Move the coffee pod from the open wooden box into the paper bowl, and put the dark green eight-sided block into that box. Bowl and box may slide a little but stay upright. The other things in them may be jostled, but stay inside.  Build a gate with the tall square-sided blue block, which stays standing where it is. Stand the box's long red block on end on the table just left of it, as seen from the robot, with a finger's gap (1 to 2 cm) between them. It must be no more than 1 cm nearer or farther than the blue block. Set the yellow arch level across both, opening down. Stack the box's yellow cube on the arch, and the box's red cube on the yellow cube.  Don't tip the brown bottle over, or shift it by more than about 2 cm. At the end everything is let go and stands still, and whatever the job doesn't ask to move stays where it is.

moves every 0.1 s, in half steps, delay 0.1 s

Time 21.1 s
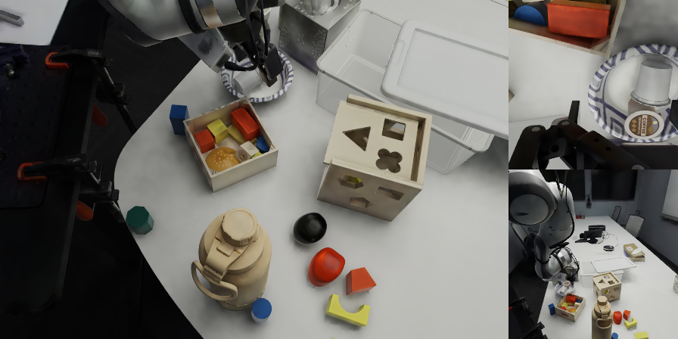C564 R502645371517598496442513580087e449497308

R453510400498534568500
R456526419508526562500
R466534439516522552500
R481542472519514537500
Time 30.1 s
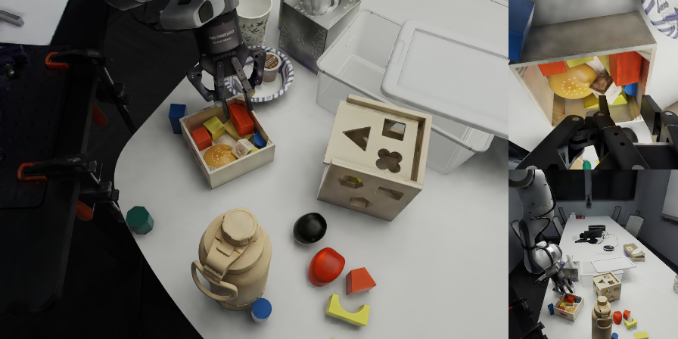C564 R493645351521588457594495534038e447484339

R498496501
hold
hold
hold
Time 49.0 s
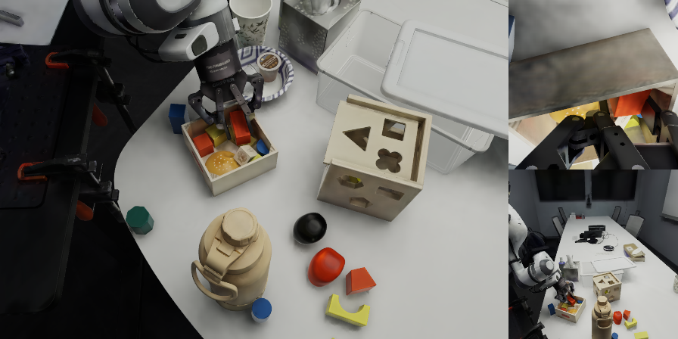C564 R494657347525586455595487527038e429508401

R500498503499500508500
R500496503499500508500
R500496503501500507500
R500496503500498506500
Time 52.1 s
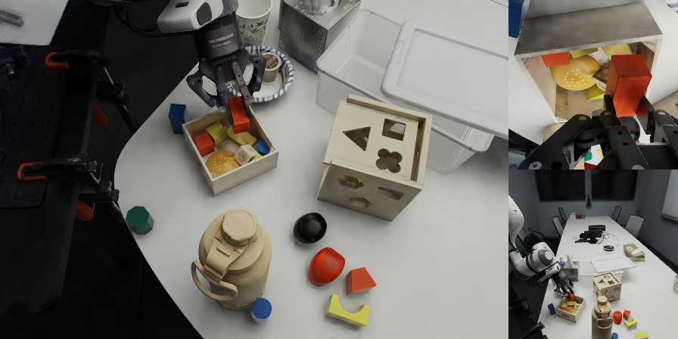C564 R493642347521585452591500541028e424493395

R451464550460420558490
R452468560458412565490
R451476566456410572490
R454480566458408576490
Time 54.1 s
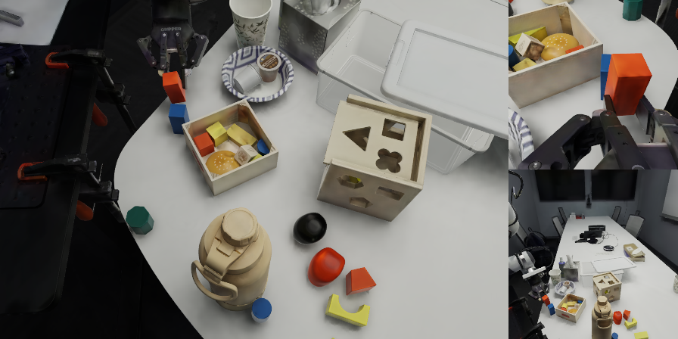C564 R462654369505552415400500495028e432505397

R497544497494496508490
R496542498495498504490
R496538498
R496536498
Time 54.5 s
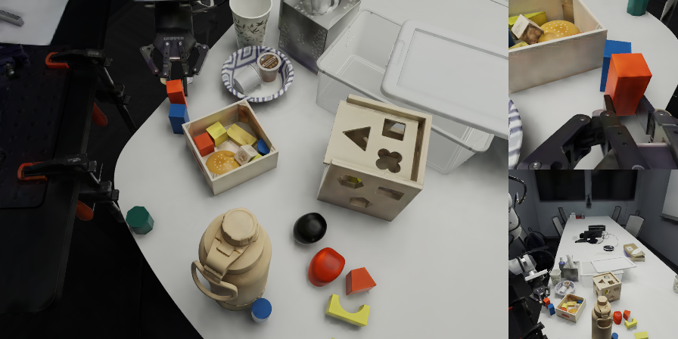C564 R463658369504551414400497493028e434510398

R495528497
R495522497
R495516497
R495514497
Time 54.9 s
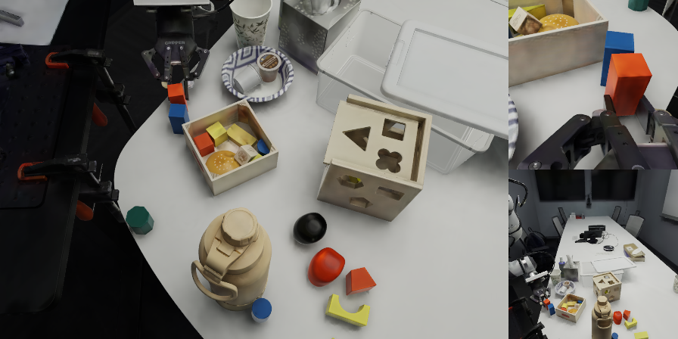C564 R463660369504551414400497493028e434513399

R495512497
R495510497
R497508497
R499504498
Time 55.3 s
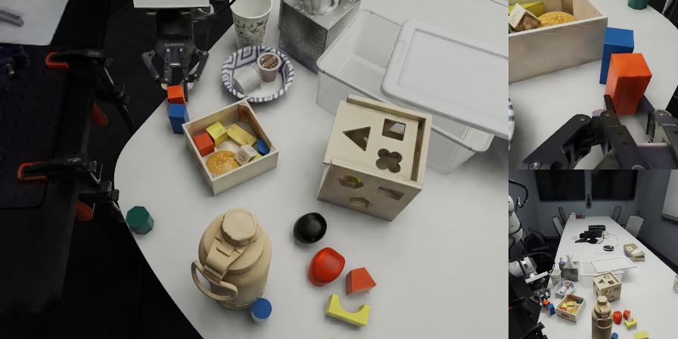C564 R462662369504550414400496493028e434514399

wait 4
R500492500
R497484500
R497484503
R498486507
R498490507
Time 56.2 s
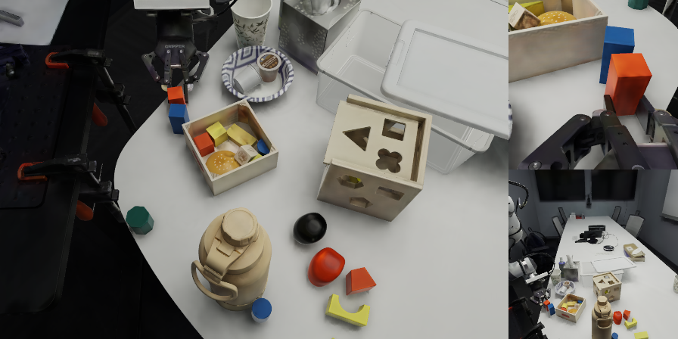C564 R462662369504550413400496493028e434515399

R500496506
R497498503
R498500501
hold
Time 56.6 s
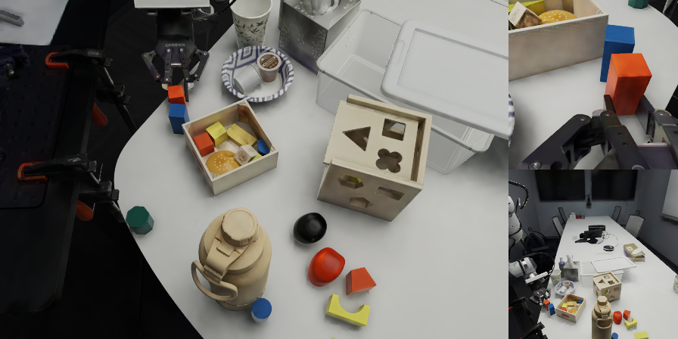C564 R462662370505550414400496493028e434515400

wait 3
R497500500500502500521
R497500500500502500521
R497500500500502500521
R497500500500502500515
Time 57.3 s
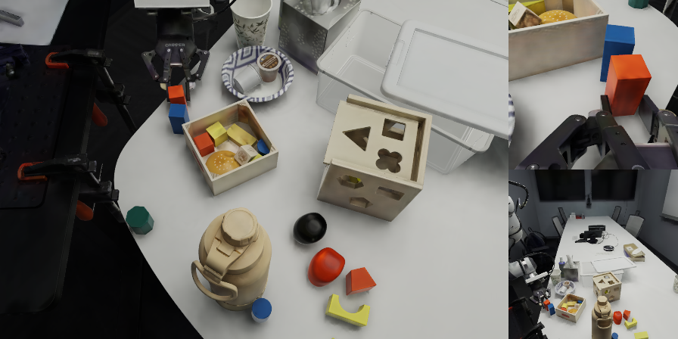C564 R462662370505550413400496493043e434515400

R497500500500502500506
hold
hold
hold
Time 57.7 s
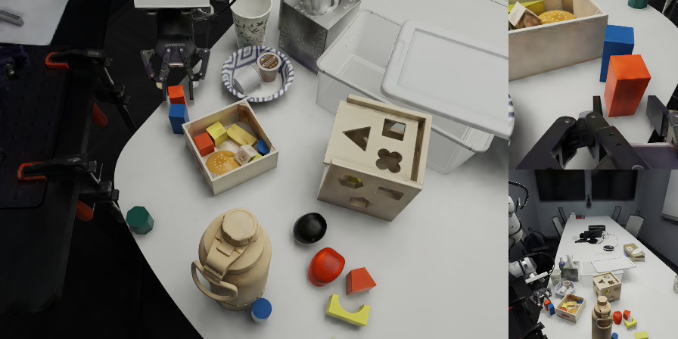C564 R462662370504550413400496493049e434515400

hold
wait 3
R499490511
R500480524
R499468538
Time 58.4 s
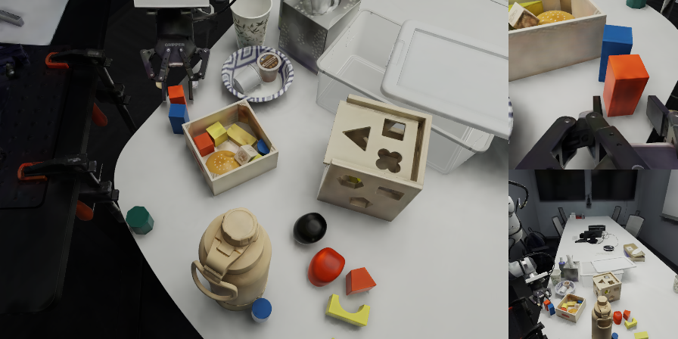C564 R462662370504550413400496494049e434514400

R499458548503500497500
R504442541517508486500
R509430532529514475500
R515412511550532460470
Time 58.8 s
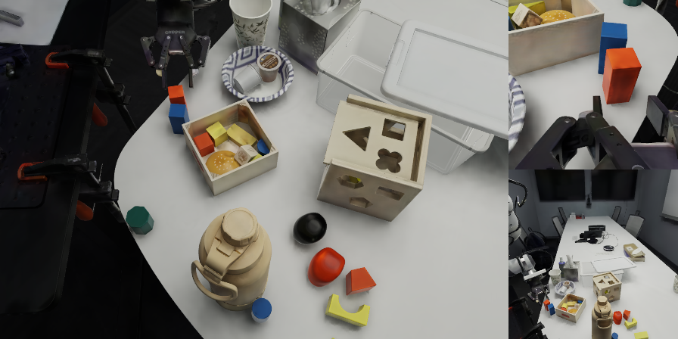C564 R463657377503553415400501497049e433509397

R515398493569546448470
R517398462585562445472
R514400437592574444482
R512418410596584452491
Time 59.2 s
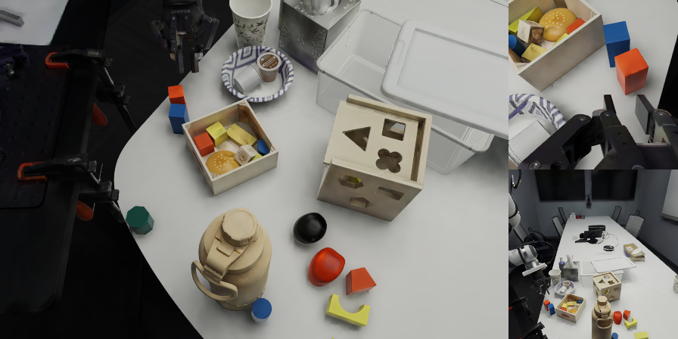C564 R470648377502578437407524527019e432491385

R508438396595588457500
R505462393587584469500
R506478400578578477500
R506490424565564486500
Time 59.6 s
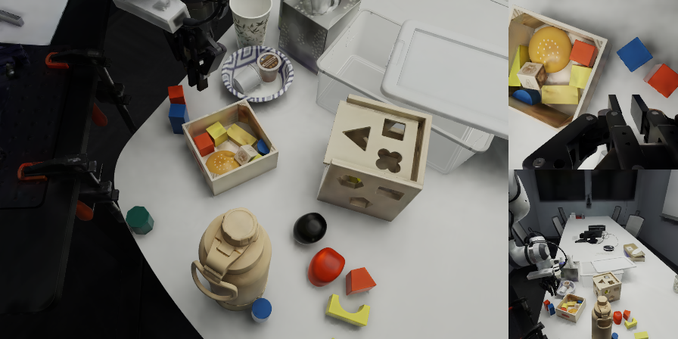C564 R475643360499597476434517573019e435477361

R508498445553550491500
R505502475536530493500
R502508496524514495500
R495508515515502495500
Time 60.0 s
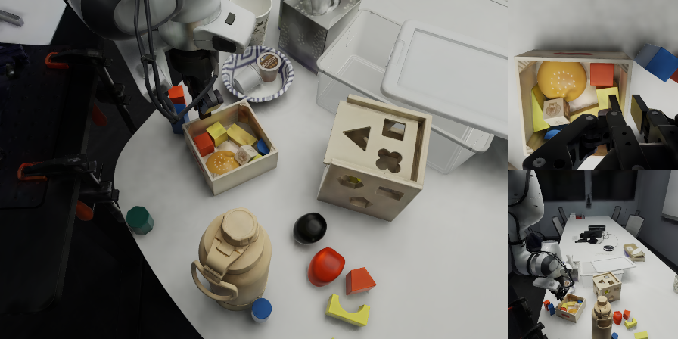C564 R478644349498600496454503589019e440477343

R490506525509498498500
R491502523507496496500
R496498520505496496500
R497496515505496496500
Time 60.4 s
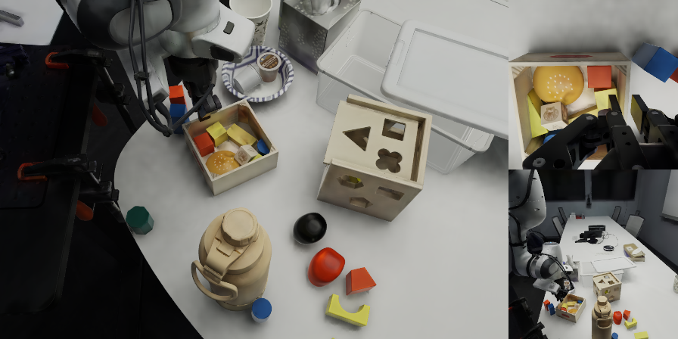C564 R477645350498600498455501589019e441478341

R498496513505496496500
R495496510505496496500
R492498507
R493498504
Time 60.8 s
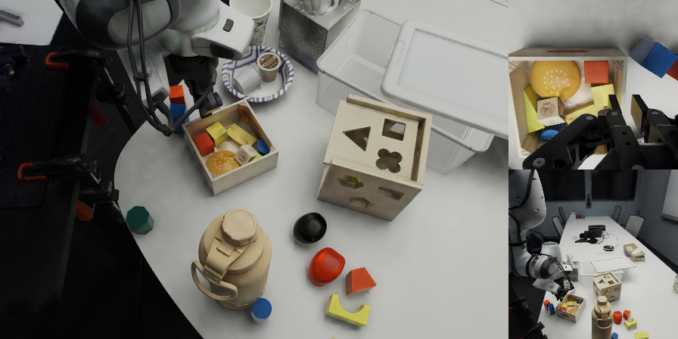C564 R477644352500600500453500588019e441478341

R494498500
hold
R502498496
R502498496
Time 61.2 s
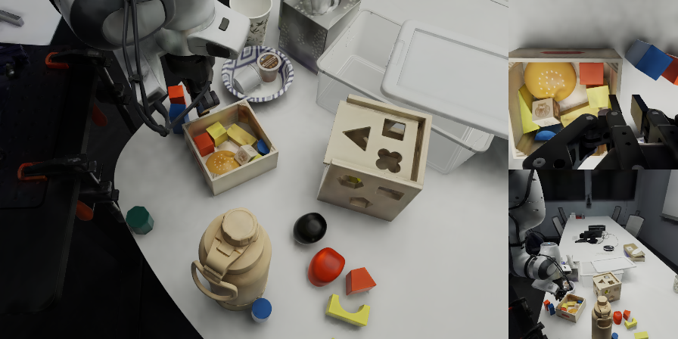C564 R476644353500600501453499588019e441478341

R502498496
hold
hold
hold
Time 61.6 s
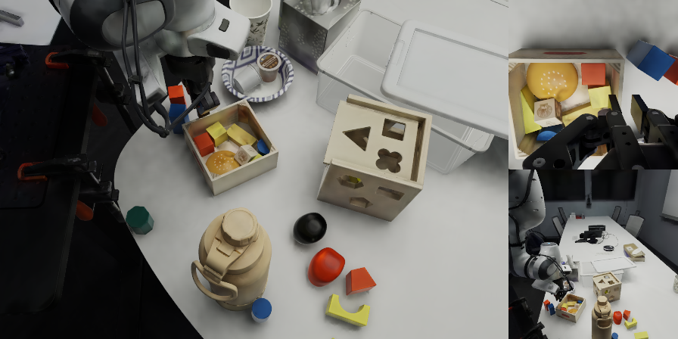C564 R476644352500600500453500588019e442478341

hold
R500508500497500505500
R502518499494500511500
R500536497489500520492
R503552500485502526492
R503558503490502522494
R500562503495502515500
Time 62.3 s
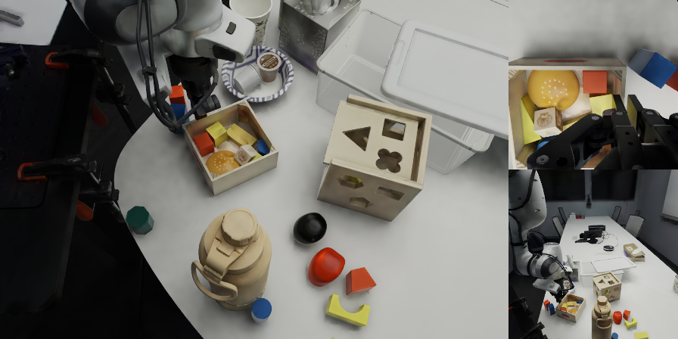C564 R476648351492600495453501588011e443480342

R492556499498500510500
R483546496498502507500
R487540498
R494536500
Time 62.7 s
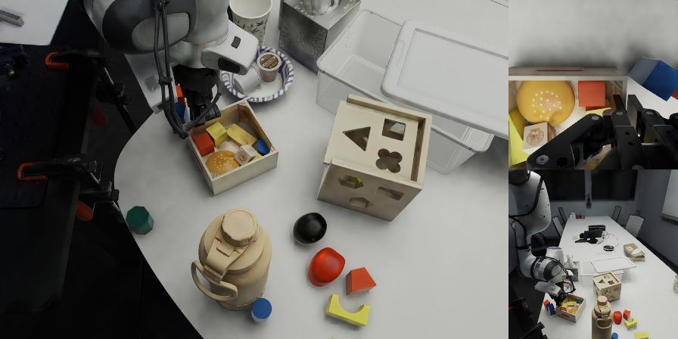C564 R473654351488599494453500588011e447484343

R501534502
R505534503
R507528505
R508522503
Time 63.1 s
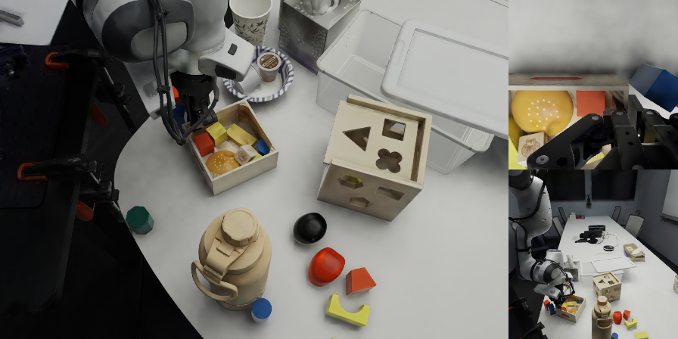C564 R472656351488599494453500588011e449486344

R508518503
R508514503
R507514505
R505512503
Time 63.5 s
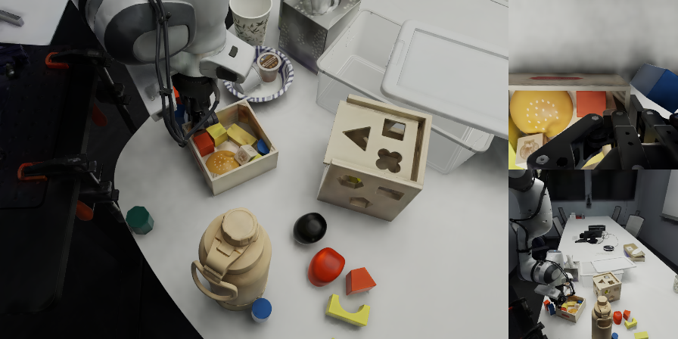C564 R472657351488599494452500588011e450488344

R505512503
R503510503
R503506503
hold
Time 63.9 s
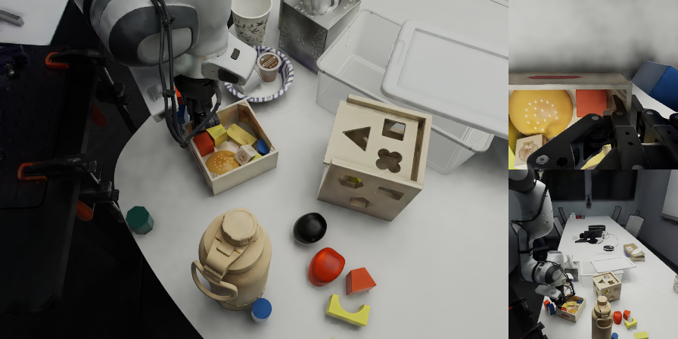C564 R473659351487599494454500589011e451489344

hold
hold
hold
hold
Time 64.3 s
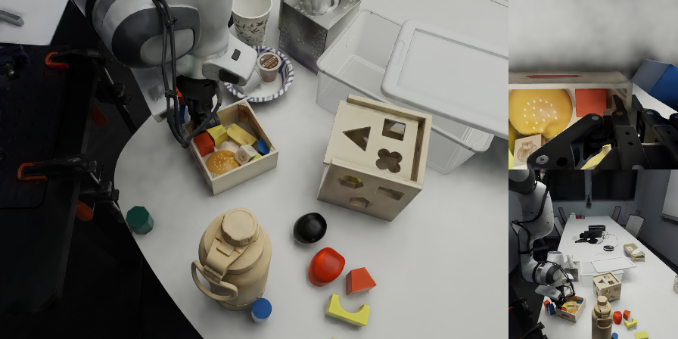C564 R473659352488599494454500589011e451489345

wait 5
R503498497
R506498495
R513500497
R518500500
R524500503
R525502505
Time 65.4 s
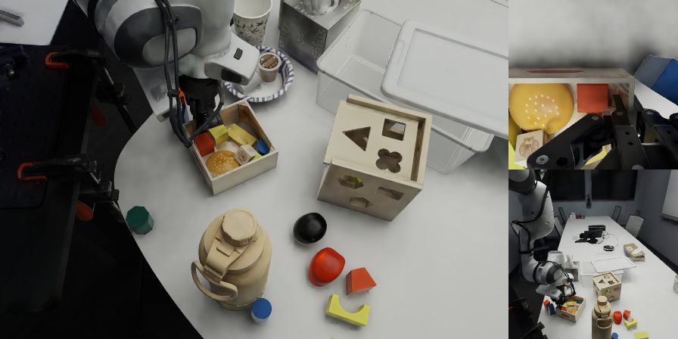C564 R475659352489599494454500589011e451489345

R522504507
R518504506
R510506505
R504506502
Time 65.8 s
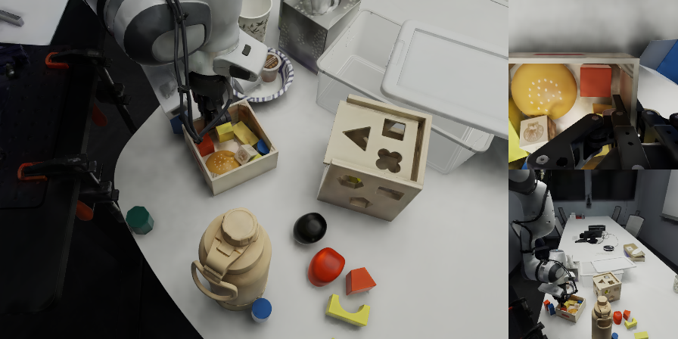C564 R479658353490599494454501589011e451489344

R500508500
R497508500
R496508498
R496508498
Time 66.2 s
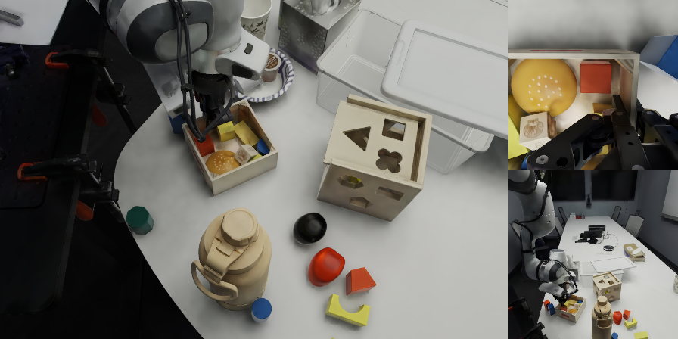C564 R479658353489599494453501589011e451489344

R499508498
R500506500
hold
hold
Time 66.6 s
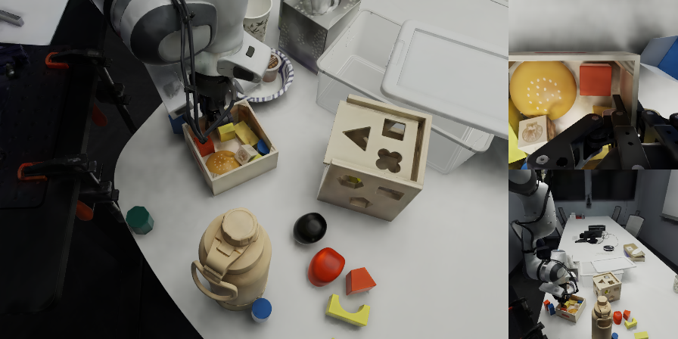C564 R479659353488599494455500589011e452490343

hold
hold
hold
hold
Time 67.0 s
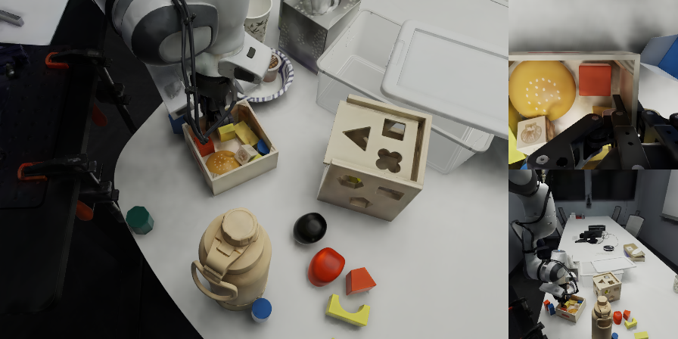C564 R479659353487599494454500589011e452490343

R499484498
R497470497
R495438497
R493408495
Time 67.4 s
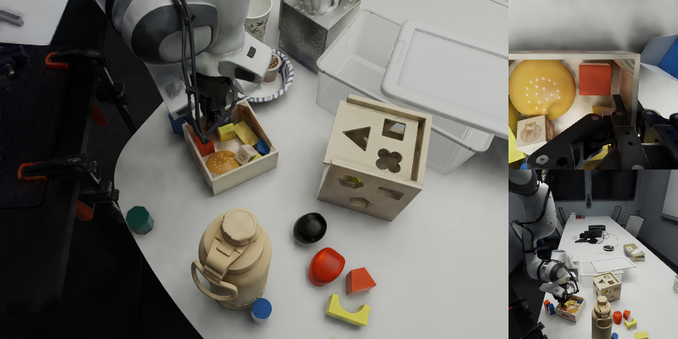C564 R479658353487599494454500589011e450488342

R497394487502498499500
R499390477503496497500
R519392449508492493500
R541394425513488491500
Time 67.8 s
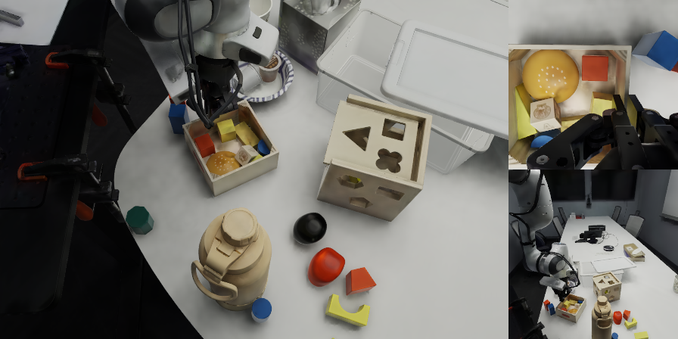C564 R482646352488599496452498588011e443480336

R569396396518484487500
R588396376519482486500
R603402366521480485540
R615408367522478483540
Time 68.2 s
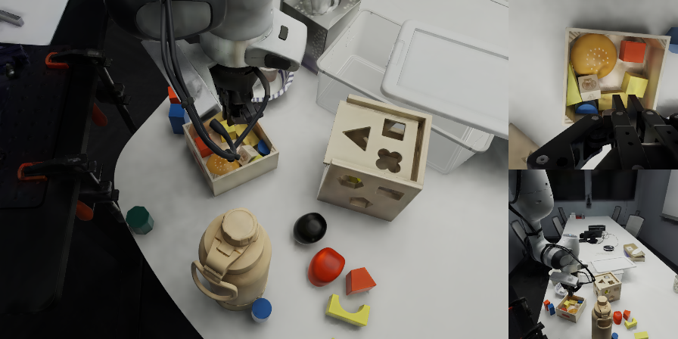C564 R494632335494600505445492583013e434474322

R623420370524476482540
R628430373526474481540
R631450371527472476540
R634470368530472474536
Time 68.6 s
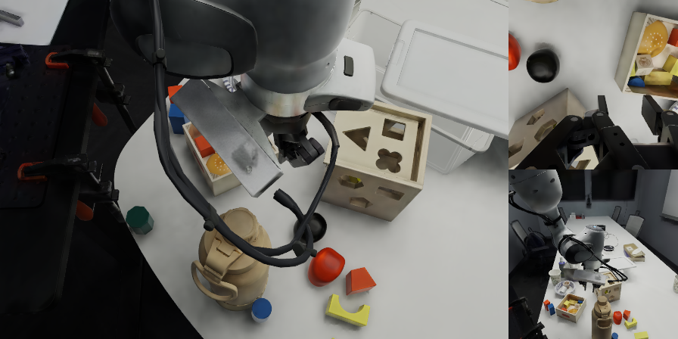C564 R512619314503599516434489575049e428474308

R628502360535470470527
R624528353538470467518
R606566347538470464509
R592596346538470462500
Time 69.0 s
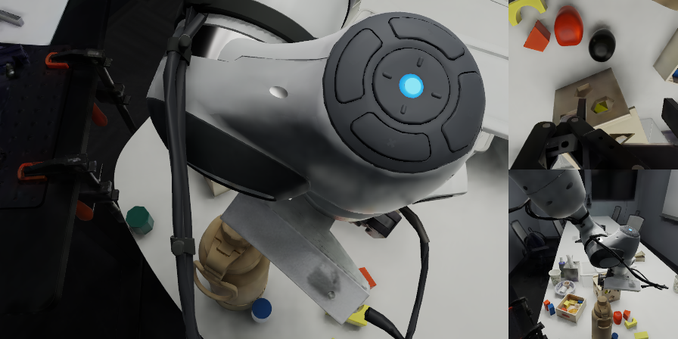C564 R527617292513594532422490562076e426486291

R567626355537474463500
R551644363532476464500
R535646388528480468500
R527642406523484472500
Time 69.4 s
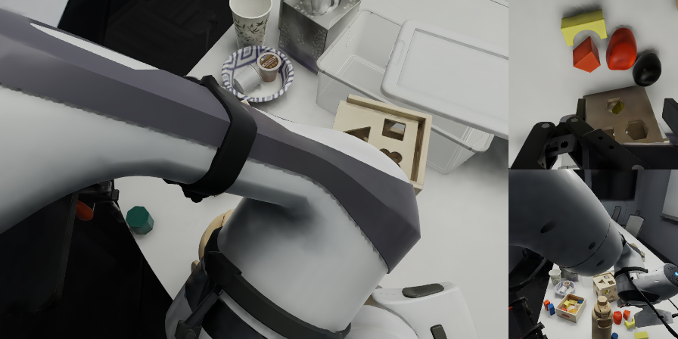C564 R531634270522585548413495549076e425510273

R524624439514490480500
R524610463508492488500
R525582489502496493500
R525562505
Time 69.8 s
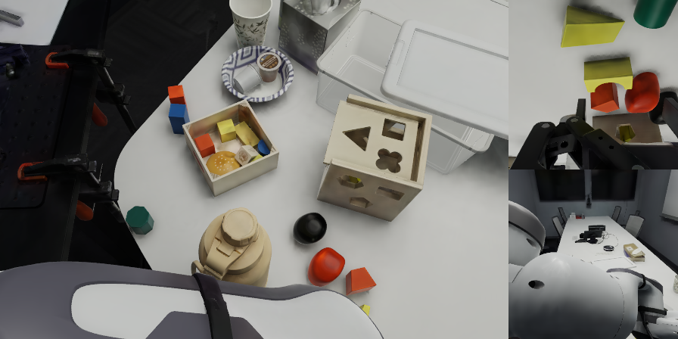C564 R532650262529578556411499546076e424529267

R521540506496496501500
R515526503494496502500
R511518498493496504500
R506514498493496504500
